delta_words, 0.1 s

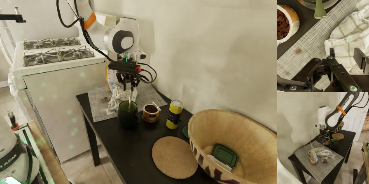R -33 400 657, 1 100 -1, -95 1 32, 40. Camera 519, 3 53 85, 100 -5 0

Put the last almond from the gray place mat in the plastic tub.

R right 37 down 12 away 4 tipnear 2 ccw 11 tipleft 1 close 1
